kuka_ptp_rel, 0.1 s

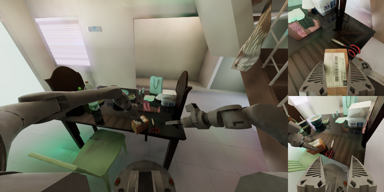R joints -91 -59 24 -137 115 -61 -43, 307 -210 174, 58 33 -74, 25 -94 -22, 118. L joints 1 46 81 -102 -80 60 5, 414 34 72, 28 -37 -89, -80 -60 1, 100. Base. Camera -120 21 631, 88 -1 -48, 0 -100 2

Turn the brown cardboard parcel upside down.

R: PTP_REL {A1 0.47, A2 0.05, A3 -0.28, A4 1.22, A5 0.24, A6 0.00, A7 1.36}
L: PTP_REL {A1 -0.07, A2 0.49, A3 -0.61, A4 -0.42, A5 -0.35, A6 0.00, A7 0.00}
L: GRIP(89.9)
